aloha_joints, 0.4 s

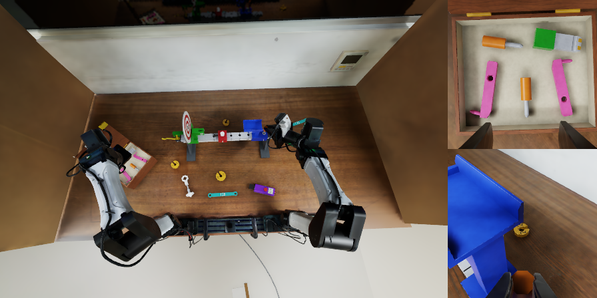R joints -8 81 49 -3 -49 -27, 385 -172 217, 63 68 -37, 73 -68 1, 13. L joints 33 83 73 -56 -8 -18, 270 452 196, 25 33 -91, 80 -59 0, 40. Camera 40 22 909, 35 0 -94, -3 -100 -1
[0.573, 1.446, 1.269, -0.978, -0.142, -0.315, 0.43, -0.139, 1.413, 0.853, -0.048, -0.864, -0.464, 0.14]

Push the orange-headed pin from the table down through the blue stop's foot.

[0.573, 1.446, 1.269, -0.978, -0.142, -0.315, 0.43, -0.140, 1.419, 0.826, -0.009, -0.867, -0.462, 0.00]
